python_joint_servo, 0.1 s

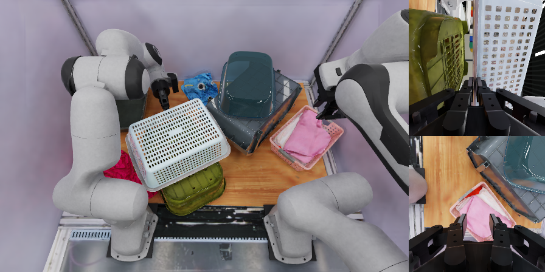R joints 17 -68 -16 -153 -13 95 -130, 256 -331 404, 16 6 -98, 98 7 17, 34. L joints -7 41 6 -93 -29 49 28, 374 177 216, -95 -32 -5, -5 -3 100, 5. Camera -161 10 953, 50 2 -86, 1 -100 -1
right.servo_j([0.295, -1.187, -0.273, -2.663, -0.224, 1.663, -2.261])
right.gripper.move(0.034)
left.servo_j([-0.121, 0.716, 0.103, -1.626, -0.501, 0.863, 0.485])
left.gripper.move(0.005)

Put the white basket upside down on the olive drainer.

left.servo_j([-0.124, 0.727, 0.104, -1.629, -0.501, 0.876, 0.488])
left.gripper.move(0.000)
